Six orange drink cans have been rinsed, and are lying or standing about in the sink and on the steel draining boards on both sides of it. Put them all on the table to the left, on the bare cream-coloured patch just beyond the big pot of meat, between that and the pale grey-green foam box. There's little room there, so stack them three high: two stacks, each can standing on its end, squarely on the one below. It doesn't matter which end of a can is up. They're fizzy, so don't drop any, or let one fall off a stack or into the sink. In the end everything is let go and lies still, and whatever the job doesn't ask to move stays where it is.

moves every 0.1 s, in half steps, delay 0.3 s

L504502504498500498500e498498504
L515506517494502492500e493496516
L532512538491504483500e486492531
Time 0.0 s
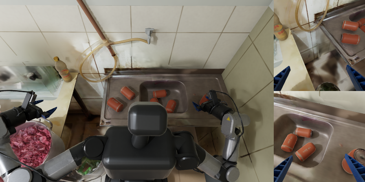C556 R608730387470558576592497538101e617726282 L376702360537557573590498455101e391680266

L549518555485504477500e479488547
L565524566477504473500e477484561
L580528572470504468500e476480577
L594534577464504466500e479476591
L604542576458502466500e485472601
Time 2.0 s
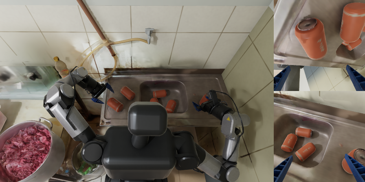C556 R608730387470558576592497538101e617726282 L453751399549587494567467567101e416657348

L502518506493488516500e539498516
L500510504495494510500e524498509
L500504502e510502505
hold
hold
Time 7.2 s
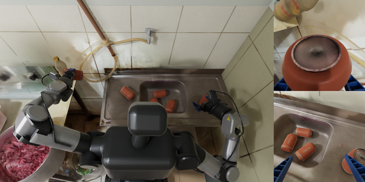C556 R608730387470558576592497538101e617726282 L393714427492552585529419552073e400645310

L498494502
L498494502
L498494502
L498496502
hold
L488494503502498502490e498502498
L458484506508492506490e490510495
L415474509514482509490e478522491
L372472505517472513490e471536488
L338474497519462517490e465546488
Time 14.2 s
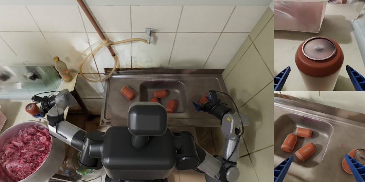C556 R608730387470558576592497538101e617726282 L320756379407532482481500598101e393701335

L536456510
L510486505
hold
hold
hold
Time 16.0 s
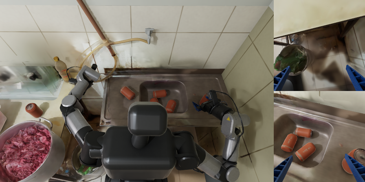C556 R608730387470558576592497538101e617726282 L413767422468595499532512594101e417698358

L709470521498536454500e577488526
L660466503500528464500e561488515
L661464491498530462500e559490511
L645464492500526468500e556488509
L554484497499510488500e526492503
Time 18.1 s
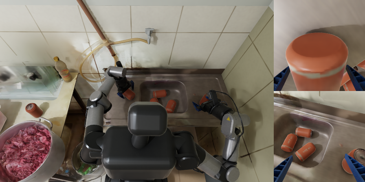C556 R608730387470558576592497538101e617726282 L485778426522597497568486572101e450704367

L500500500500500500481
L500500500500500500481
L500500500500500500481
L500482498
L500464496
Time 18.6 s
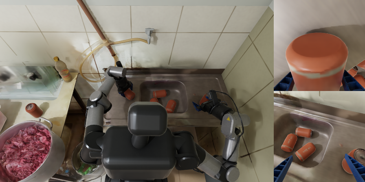C556 R608730387470558576592497538101e617726282 L485778426522597497568486572071e449704367

L495428488
L493402478
L470410462508498496490
L451430447512494497490
L433442438512492497490
L439440439512492495490e379474445
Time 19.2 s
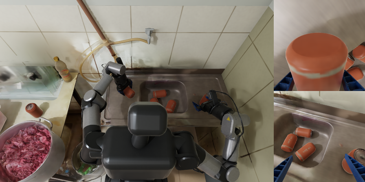C556 R608730387470558576592497538101e617726282 L484763422522597498568486572071e439701365

L439436441514490495490e387458438
L435438440514490499490
L439440441512490497490
L441438443514490497490
L439438441514490497490
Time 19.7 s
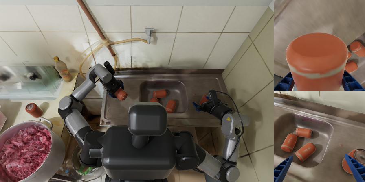C556 R608730387470558576592497538101e617726282 L468746405525596512560475576071e407696351

L439436441512490497490
L439436441512490497490e442424385
L439438441514490497490e455398363
L439448445510490497490
L460466464506492500490
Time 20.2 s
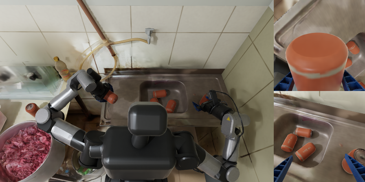C556 R608730387470558576592497538101e617726282 L455731391528593523553465577071e392685331

L454466461506488504490
L468476470504494500490e553408417
L476482493504492500490e524464457
L496496500
hold
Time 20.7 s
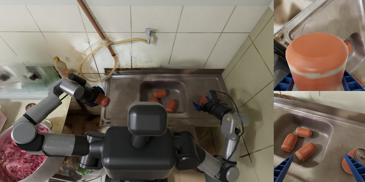C556 R608730387470558576592497538101e617726282 L443720379528590533548457577071e393653300

hold
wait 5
L492500504502498502490e498502500
L467502512502494506490e494508500
L433504520501488512490e488516501
L400506529501480516490e482526505
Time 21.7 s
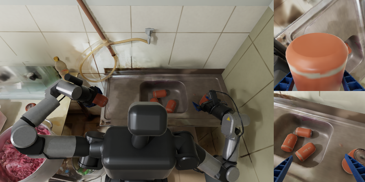C556 R608730387470558576592497538101e617726282 L442719379527590534546457578071e395650296

L372508533499472520490e479532509
L350510532499466524490e477536515
L334512527496462530490e479538519
L327512517494456532490e481536525
L323508507494454534490e484534529
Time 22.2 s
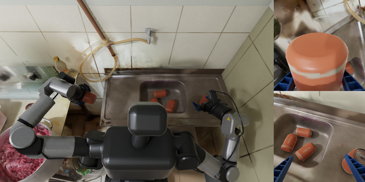C556 R608730387470558576592497538101e617726282 L414721386504593537536464586071e392656298

L328502495492452536490e486530533
L340492487492452538490e492526538
L359482482492456536490e494520538
L381476478494460534490e498516532
L405472477496466530490e501510526
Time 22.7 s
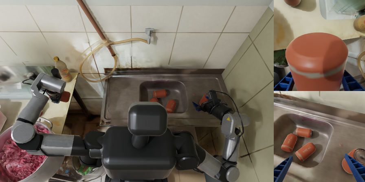C556 R608730387470558576592497538101e617726282 L369722386461589523505477597071e388663304

L433476480497474522490e501506520
L461482488499484514490e501504514
L486492495500494506490e502500506
hold
hold
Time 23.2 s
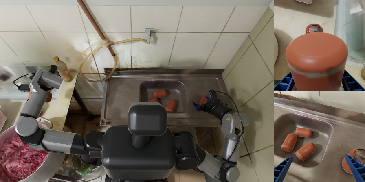C556 R608730387470558576592497538101e617726282 L347716380438578507484479596071e388666310

hold
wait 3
L484506503498498504490e499504510
L446520505489496517490e500514530
L408534503478494531490e503526548
L392534498474494539490e507532558
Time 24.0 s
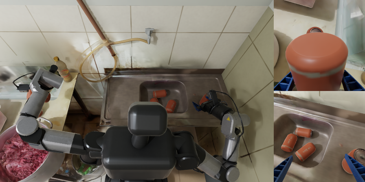C556 R608730387470558576592497538101e617726282 L346716381436577506483479596071e388668313

L402520497474496541490e509528553
L436506497480498529490e508520536
L476502501491500512490e505508518
L496500502
hold
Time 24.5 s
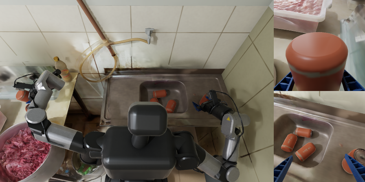C556 R608730387470558576592497538101e617726282 L323721381416554490484493598071e389673322

hold
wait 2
L480514493495496512490e503512514
L447536481484490541490e508544542
L429550476473494563490e515572561
L451544483475500553490e514566547
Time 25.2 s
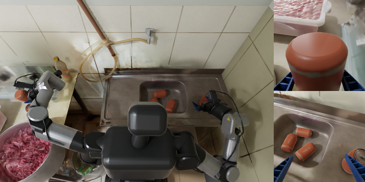C556 R608730387470558576592497538101e617726282 L322721381415552489483493598071e389674325

L478520491487502525490e507534520
L494504496496500506490
L496498496
L498500496
hold
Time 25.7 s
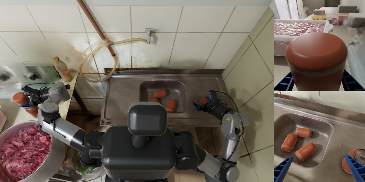C556 R608730387470558576592497538101e617726282 L311729379403518483482499598071e392685334

hold
L498504498
L500508498
L500510500
L500510500
L498510498
L498510498
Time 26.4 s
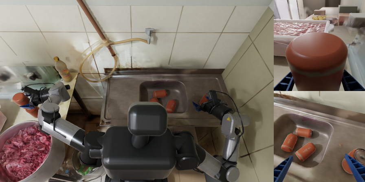C556 R608730387470558576592497538101e617726282 L311730378403518482482500598071e392686334

L498510498
L500510500
L500510498
L500508498
L498506498
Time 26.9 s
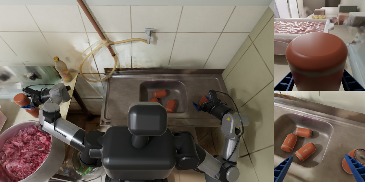C556 R608730387470558576592497538101e617726282 L311732378403518482482500598071e392687334

L498506500
L498506500
L500506498
L500506498
L500506498
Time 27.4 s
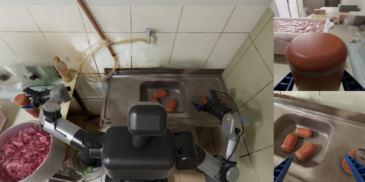C556 R608730387470558576592497538101e617726282 L311734378403518483482500598071e392688335

L500506500
L498506498
L498506498
L500506498
L500508498
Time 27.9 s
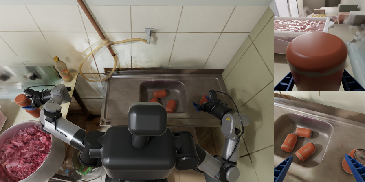C556 R608730387470558576592497538101e617726282 L311735378403518483482500598071e392688335

L500510498
L500510498
L500500500
L500500500500500500490
hold
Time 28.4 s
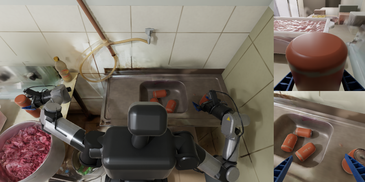C556 R608730387470558576592497538101e617726282 L311735378403517482482499598071e393689335

hold
L500502500500500500532
L500502500500500500532
L500502500500500500524
L500502500500500500505
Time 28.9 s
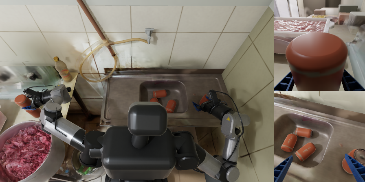C556 R608730387470558576592497538101e617726282 L311735378403517482482499598074e393689335

hold
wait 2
L528472505
L554444509
L563428515
L563426515
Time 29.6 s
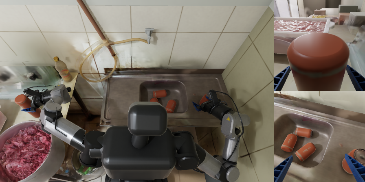C556 R608730387470558576592497538101e617726282 L313734378403517481481500598101e393687335

L563426515
L563428515
L538458510
L512486505
hold
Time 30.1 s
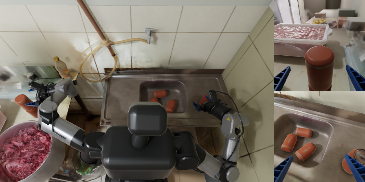C556 R608730387470558576592497538101e617726282 L329716381403516482481500598101e392680334

hold
hold
hold
hold
R498502502e500500502
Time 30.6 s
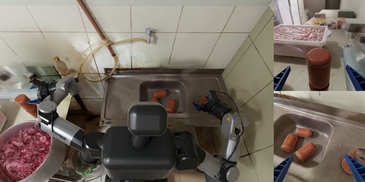C556 R608730387470558576592497538101e617726283 L330714382403517482482499598101e393678334

R489508509498498506500e501504510
R475516519495498512500e501508520
R463522526493496516500e500510530
R450528533491494518500e502512540
R438534541487494521500e501512550
R424538544485492523500e499512560
R413542545481490523500e498512566
R405544545477490521500e496508572
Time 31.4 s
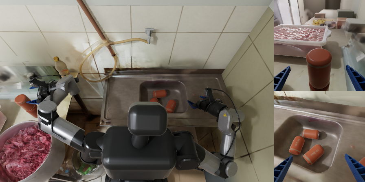C556 R598737393460559570590514540101e617728291 L330714382403517482482499598101e393678333

R398546543475488519500e494506576
R394550536475488515500e490502578
R394552530471488510500e488498577
R397554523470488506500e488492581
R403554517470490500500e486486579
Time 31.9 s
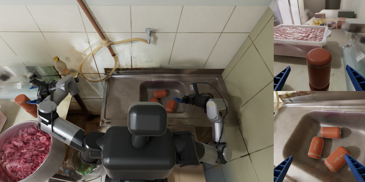C556 R574749404443563554582539542101e615730308 L330714382403517482482499598101e393678333

R413556511470492494500e484482575
R425556508472494491500e482476573
R440556505475496487500e482472569
R456556502475498481500e481470563
R472552502479500479500e481468559
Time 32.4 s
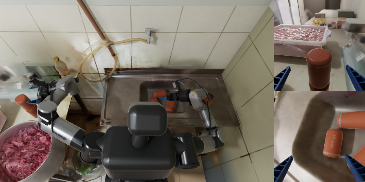C556 R551764407441574531580550534101e612727326 L330714382403517482482499598101e393678333

R486548503483502477500e483466551
R500544504485504475500e484466545
R508538504487504475500e484468541
R516530507491506477500e486472533
R520524507493506482500e489474525
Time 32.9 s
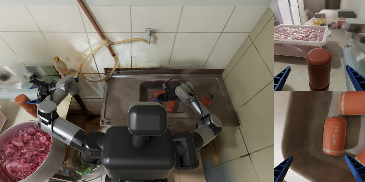C556 R545777407456588516589540524101e607720340 L330714382403517482482499598101e393678333

R520518507495504484500e491478520
R516512507499504488500e493484514
R510506505500502492500e498490508
R506504502e500496504
hold
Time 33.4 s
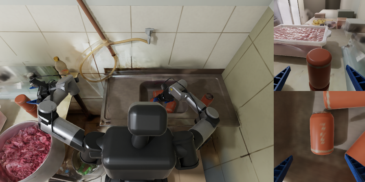C556 R548783409470595513595527517101e604714346 L330714382403517482482499598101e393678333

hold
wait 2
R496514506e494508504
R483550515500502502500e475526509
R469592518e455544514
R465618512e443554513
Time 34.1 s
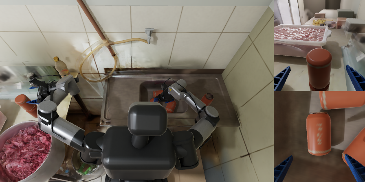C556 R549784409472595513595526517101e603714347 L330714382403517482482499598101e393678333

R468614502496498500500e443550509
R478580497e460536504
R490534495e482516501
R498508498
hold
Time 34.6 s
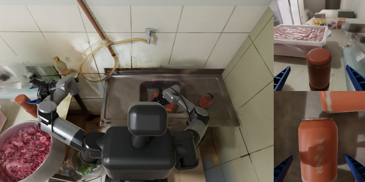C556 R542808413471595512595526517101e593723350 L330714382403517482482499598101e393678333

hold
hold
R500500498500500498460
R498500500500500498460
R498500498500500500463
R500500500500500500479
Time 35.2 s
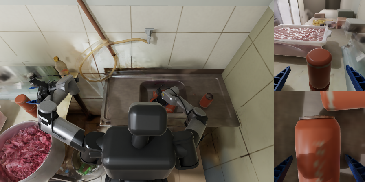C556 R542809413472595513595526517088e592725350 L330714382403517482482499598101e393678333

R500500500500500500479
R500500500500500500479
R500482500
R500466500
R500434500
R500410500
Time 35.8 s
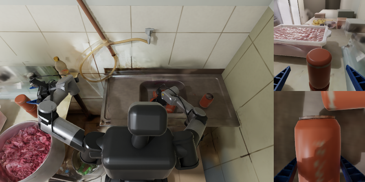C556 R542808412472595512595526517073e593723350 L330714382403517482482499598101e393678333

R500402496
R501402490
R503402484
R503400480e538434498
R503402474e540426494
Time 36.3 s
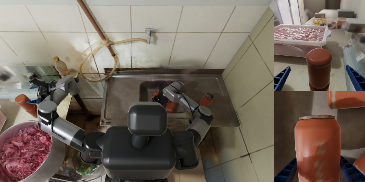C556 R542789409472595511595526516073e599716350 L330714382403517482482499598101e393678333

R508402470
R505442482
R502476500
R500496504
R500496504
